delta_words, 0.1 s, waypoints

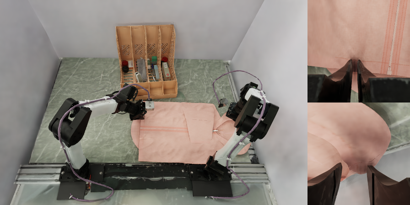R 510 919 446, 6 100 -2, 50 -1 87, 40. L -27 908 456, 72 69 5, 7 -1 -100, 6. Camera 947, 3 86 52, 100 -3 0

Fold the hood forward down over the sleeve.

R left 1 up 4 away 1 tipright 1 close 6 L right 0 tipaway 0 close 6
